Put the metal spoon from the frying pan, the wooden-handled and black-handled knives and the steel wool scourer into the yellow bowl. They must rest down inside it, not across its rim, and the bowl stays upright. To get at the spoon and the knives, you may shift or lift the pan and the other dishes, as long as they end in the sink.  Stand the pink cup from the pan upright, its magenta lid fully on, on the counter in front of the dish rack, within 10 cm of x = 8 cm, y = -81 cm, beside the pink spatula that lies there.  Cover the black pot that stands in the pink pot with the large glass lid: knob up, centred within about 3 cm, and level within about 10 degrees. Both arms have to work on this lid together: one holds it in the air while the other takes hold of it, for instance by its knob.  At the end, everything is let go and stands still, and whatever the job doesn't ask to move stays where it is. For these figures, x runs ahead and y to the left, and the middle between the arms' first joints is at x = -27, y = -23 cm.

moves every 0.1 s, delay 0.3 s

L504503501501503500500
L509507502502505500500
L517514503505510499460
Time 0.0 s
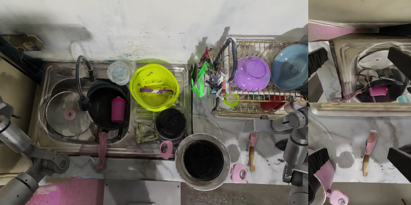C575 R607769291497600503600503497096e634755245 L341769291499600500501500600096e381753257

L524519504507514499460e526508475
L531524505507518499481e529511465
L537529506509521498491
L535530503509520501500
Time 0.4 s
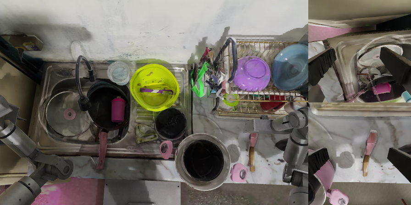C575 R607769291497600503600503497096e634755245 L346773292499600506513494599065e386756250

L532530501507519503500
L527529499505517506489e496521449
L521527497505515509490e487522448
L516527495505513511500
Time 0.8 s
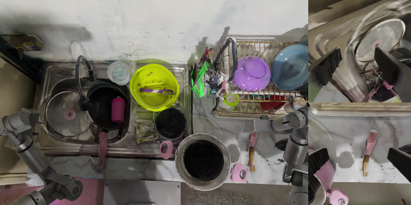C575 R607769291497600503600503497096e634755245 L361786295503598519542481589052e395762232

L516526495504511511500
L512519495502508508500e479512470
L507512496501505505500e473512483
L501505499501503503500
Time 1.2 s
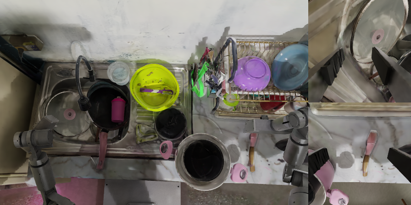C575 R607769291497600503600503497096e634755245 L370797295494596528563482575043e392769211

hold
hold
hold
L499505501
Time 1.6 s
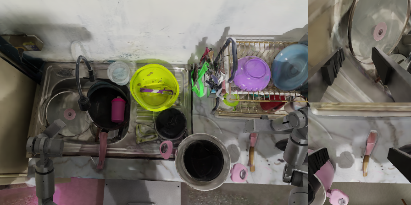C575 R607769291497600503600503497096e634755245 L372802294490595530569485571043e385773203

L498511502
L495517502e479507495
L494521503e473509494
L492522503
L493522503500500499500
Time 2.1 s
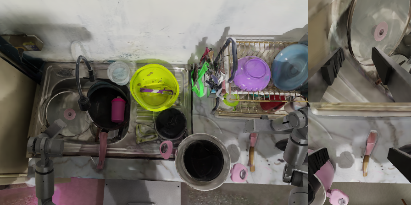C575 R607769291497600503600503497096e634755245 L372804294490595531569485570043e385773203

L495519504
L497516504e484504498
L498513503e483504499
L497511503
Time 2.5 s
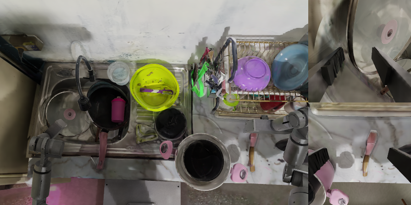C575 R607769291497600503600503497096e634755245 L369813296491595531569484570043e376776200

L499506502500500500460
L500501500500500500460
L500500499500500500466
L499500500500500500466
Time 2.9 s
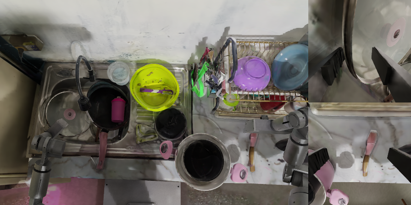C575 R607769291497600503600503497096e634755245 L369820298491595531569484570039e371777200

L499501500500500500467
L501497501499502499490
L502492502499504498490
L503487505499507497490
L504484507498508496470
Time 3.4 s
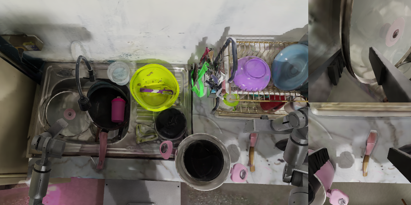C575 R607769291497600503600503497096e634755245 L369819298492595531570483570034e371777200

L504483508498508496473
L504482507499509497475e491499521
L504480508499510498478e492498522
L503479509498510498480
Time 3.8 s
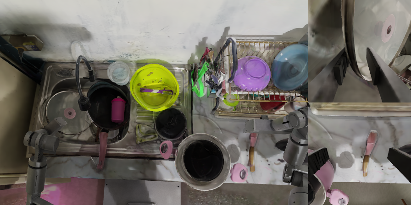C575 R607769291497600503600503497096e634755245 L370814300500596528576482563025e369777207

L503477509499511498482
L503475509499512500483
L503475509500512502485
L503474510501512502487
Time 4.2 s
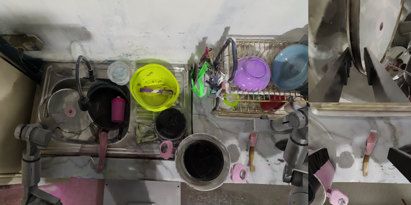C575 R607769291497600503600503497096e634755245 L372805303508597525584480551017e367775217

L502473509501513504489
L502471509502514506489
L503469507504515508489
L503468506505515509490
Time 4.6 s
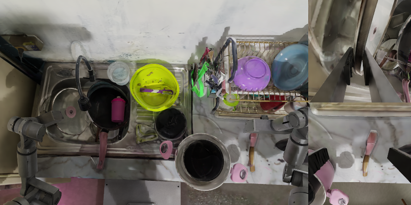C575 R607769291497600503600503497096e634755245 L374796305510597522592482536012e365773227

L503471504505513509490e504492515
L503473502505511509490e506493512
L504481501503508506490
L502488502503505504490
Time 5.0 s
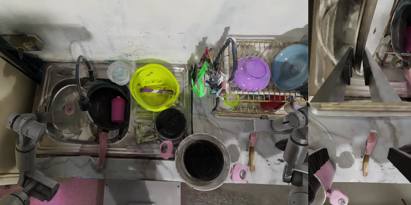C575 R607769291497600503600503497096e634755245 L375781308502596526599495510012e364768237

L500494501502502502490
hold
hold
hold
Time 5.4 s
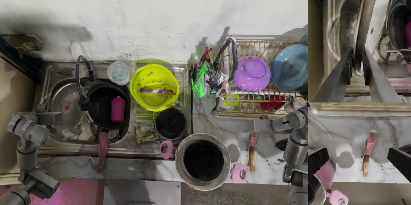C575 R607769291497600503600503497096e634755245 L376774309497595531600503500012e365766241

L499495502500501502490
L497491504500502504490
L493481509502505507490
Re510496500 L490473513502507511490
Re512495500 L487464517503508514490
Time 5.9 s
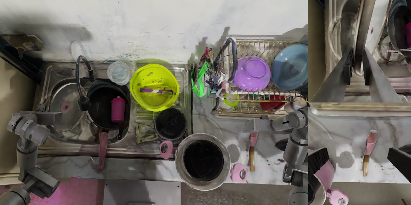C575 R607769291497600503600503497096e634755245 L375772309495595531600505499012e364765243

L485457520504509516490e497476533
L484456521503509517490e497474532
L486456521503510517490
Re513494500 L488454520505511515490
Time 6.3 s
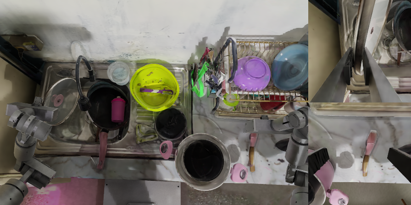C575 R607769291498600504600502497096e637754245 L370759315482592536596524487012e362758254

Re514493500 L490453519505511514490
L497451518506512512490
L503449516507514509490
R495498499501497501500 L506449514508514508490e505475518
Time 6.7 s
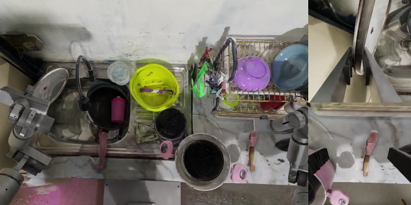C575 R607769291497600504600503498096e638753244 L364739324466582546584548474012e359746267

R491497499502495502500 L508449514508514507490e507476516
R483493498503490503500e507494504 L510449513507515506490
R475490497504485504500e506493506 L509448513508514506490
R470487496506482504500 L508449514508514506490
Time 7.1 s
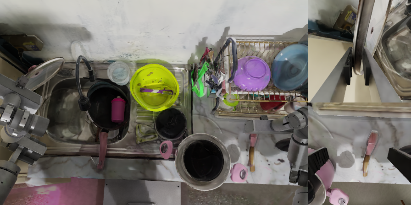C575 R606768291497600505600503500096e639752245 L366717331467572561568563464012e358734277

R463485494507478505500 L508449513508515507490
R460484495507478506500 L515454509507517506490e506476510
R458484497508479505500e491494513 L522459505506519506490e511480508
R455483499509481503500e487492518 L532471499504521505490
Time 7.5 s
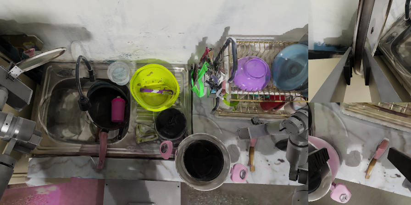C575 R594763289488599511596508526096e638751248 L370694337477561576552574457012e357722284

R455483501509483502500 L538481493501522504490
R452482502510483502500 L540485491501523504490
R451482503511484502500 L541487491501524504490
R451483503511485501500 L541488490500524505490e522492500
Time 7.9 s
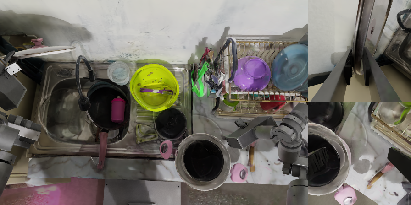C575 R577757289479596518585509552096e632750253 L380680338494554584533581451012e360714287

R451483502510485501500 L541487490501523505490e523491500
R451483503510485501500 L543487489501523504490
R451483503510485501500 L542488489500523504490
R454481501511484502500 L541493488501523504490
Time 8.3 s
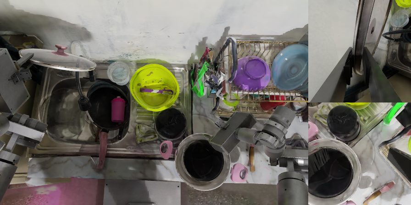C575 R553748291470591529567498574096e617746263 L401674333525554581503583444012e368710288

R457479500512483503500e475497505 L541498485501523504490
R464476499511481506500e483501500 L540507481501522503490
R469473497511479508500 L539514479503521502490
R473472498511479509474 L538519477503521502490e518523487
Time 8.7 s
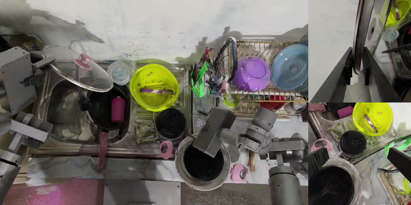C575 R534740293461585536550486586096e606743268 L417670329546555570480583448012e374706288

R476471497511479509474 L538522476502520502490e519524486
R477471497511479509493e495505496 L539522476502520502490
R476471497511479509500e490506495 L538522476503520502490
R475471495511479509500 L537521477503520502490
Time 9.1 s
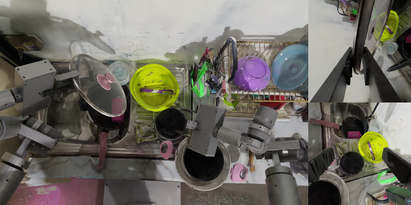C575 R518725294438570536520470593076e601743268 L437676318566555550458583464012e381714283

R476471495511479509500 L536521477503520502490
R480476496508482508500 L531518480502517501490
R483480496506485506500e486499500 L526515483501514502490
R488487496504490504500e486499500 L518510488501509501490
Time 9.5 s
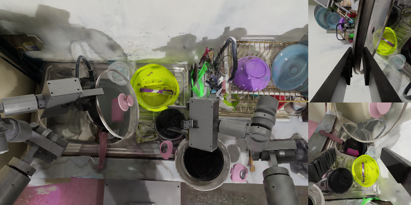C575 R507711293419554524495452588072e598744267 L454686307578555530447583484012e385722278

R492491496502494503500 L511506493501506500490
R496496497501496501500 L505503497500503501490
R499500498
R500501498
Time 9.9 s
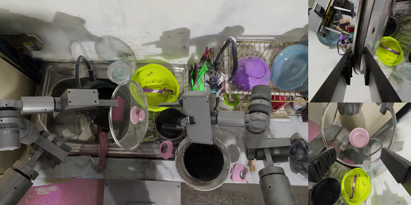C575 R501703293412545514483443580072e593743268 L463691301581556517444583495012e388726275

R500501497
R500501497
R500500498
hold
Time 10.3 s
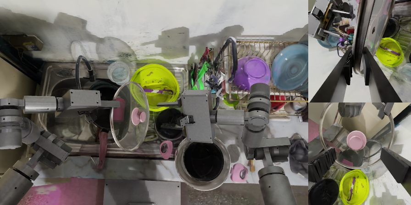C575 R500702293411544512482441579072e593743268 L464692300581557515443582497012e388726275

hold
hold
hold
R495504500
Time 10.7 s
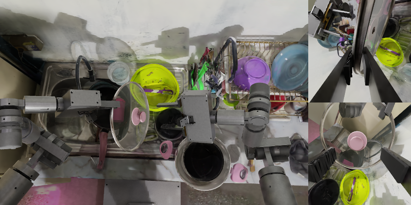C575 R500703293411544511481442579072e593743268 L464692300581557515443582497012e388726275

R489507500
R479513500500501500500
R471519501
R470519501500500499500e477510488
R471517502e476507489
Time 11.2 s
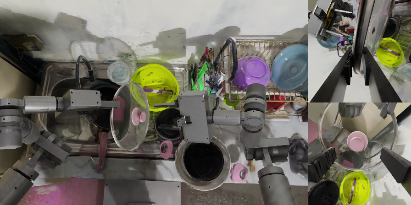C575 R496705293411544512482442579072e591744267 L464692300581557515443582497012e388726275

R478511501
R486507500
R493503500500500500460
R498501500500500500460
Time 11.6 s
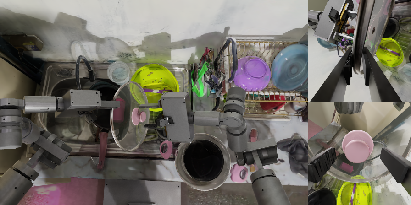C575 R485712294411545513482442580072e584748263 L464692300581557515443582497012e388726275

R500501500500500500460
R500500500500500500462
R500500500500500500462
R500500500500500500462
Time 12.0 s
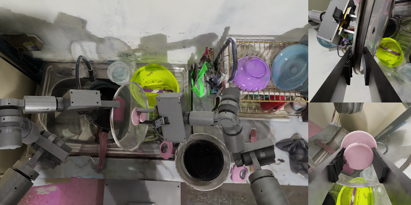C575 R481714294411545512482442580040e582748262 L464692300581557515443582497012e388726275

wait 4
L500500500500500500539
L500500500500500500539
L500501500500500500519
hold
hold
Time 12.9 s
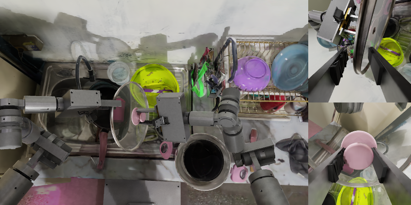C575 R481714294412545512482443580040e582748262 L464692300581557515443582497031e388726275

hold
L496497499
L491494498
L485489497
L480486496
R505501496501499498490 L484488498
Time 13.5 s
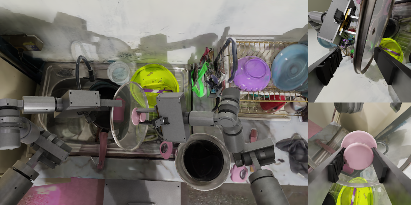C575 R481714294412545512482443580040e582748262 L464691299581557515443582497050e388726275

R509503492502497497490 L489492499
R518505486503495495490e504500501 L495496499
R526508479505493492490e507499502
R532510474506490491490
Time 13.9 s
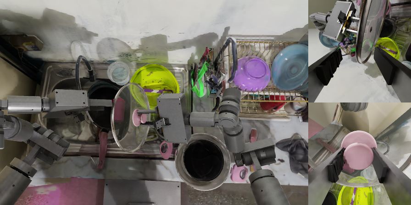C575 R483714293412547511480442579040e583748262 L456686298581557515443582497050e386722278

R538512470507488489490
R540513470508489488490 L500504501500497501500
R540515472508489487490 L501508502499495502500
R539520478506490484490e505493507 L503517503497490505500
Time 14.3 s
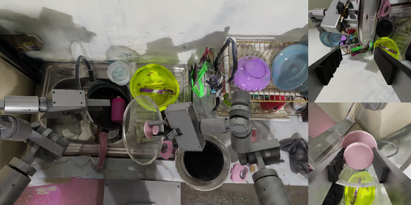C575 R493718284417556505464441572040e587748263 L456685298581557515443582497050e386721278

R539525483505492482490e500493506 L504524505495486507500
R537526486504492481490 L505531506494483509500
R536528490504492480490 L506537507493479511500
R536529491504493480490 L506538506493478511500
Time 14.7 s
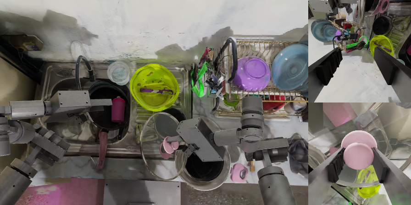C575 R513728270434575497437447557040e592744268 L456691299575562523440578486050e387723277

R537530490504493479490 L506538506494478511500
R537529490504492479490e503498502 L506538506493478511500
R536529490504493479490 L505538506493477511500e511499493
R531525491504494483490 L501539505494476507500e505506492
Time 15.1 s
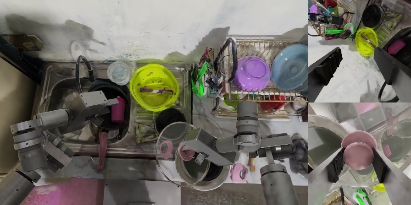C575 R530741264462593496417468546040e595741270 L458707303553576538437565458050e392725273

R526521493503494486490 L497539504495476503500
R518514495502497489490 L494539502497476499500
R511508497501498494490e508495505 L490539501498475496500
R505504499e510493506 L489539500498475495533
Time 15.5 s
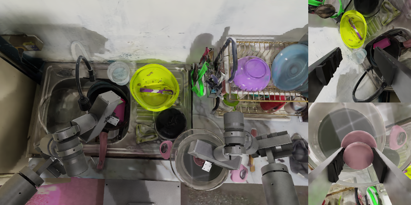C575 R544751260488599498407490536040e596741270 L459722306530585544448553433050e396726269

R502501501 L489538500499475495533e491523485
L489539500499475495507e490520487
L488539501499475495500
L488539501498475495500
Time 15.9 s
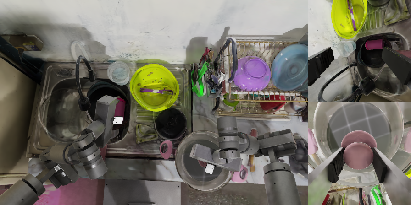C575 R549756259499600500405499532040e599740271 L455741307514585550487552415080e396739260

Re504495504 L488538500498475495500
Re504495504 L489538500498475495500
L489539500498475495500
L490538500498475494500e497511488
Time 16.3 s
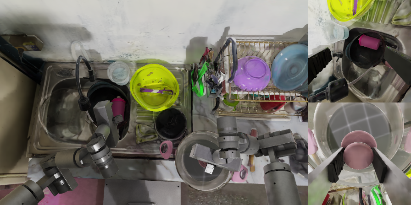C575 R549756259499600500405499532040e599740271 L450758308500586551526550417083e394747252

L491538501498475493500e496509491
L494537503498476490500
L498536503498476488500
L499536504498476487500
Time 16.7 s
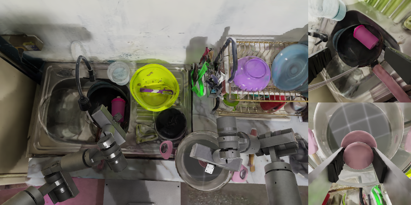C575 R549756259499600500405499532040e600739272 L445775308489588546562543434083e394753245

L501536505498477486500
L501535504497478486500e492508494
L501535504497478485500e490508496
L499530505499481488500
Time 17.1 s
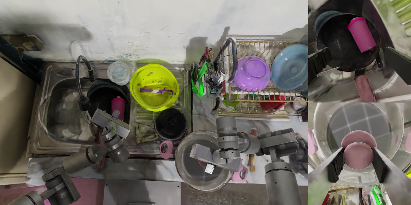C575 R549756259499600500405499532040e600739272 L444791311490591540589526462083e393757239

L499525503499484491500
L500517502498489493500
L500510501499494496500
L500505501500497498500e494501504
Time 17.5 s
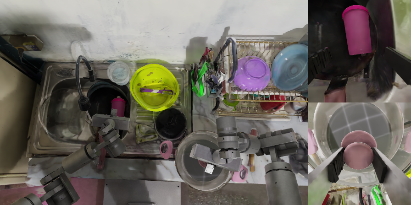C575 R549756259499600500405499532040e600739272 L445805313498594535600505493083e390760236

Le494500505
hold
hold
hold
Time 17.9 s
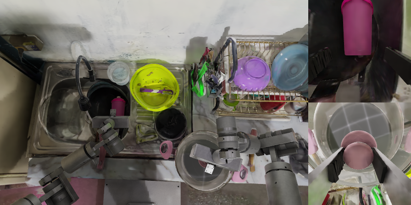C575 R549756259499600500405499532040e600739272 L445809313500594533600500501083e389761236

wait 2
R500505500 L500504503
R500510501500500499490 L500508507
R500516502 L500515510
R500520502501500499490 L499521512
R501516501 L499523510e494498508
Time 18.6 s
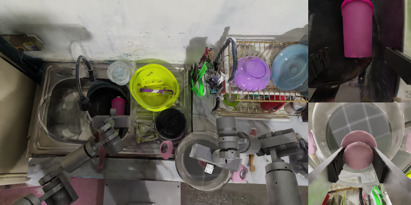C575 R549757259499600500405499533040e601739272 L445810314500594533600500501083e388761237

R501510500 L499524508e494498508
R501506500 L498518507
R500504500 L499512504
R500503500500500499532 L499506502500500500460
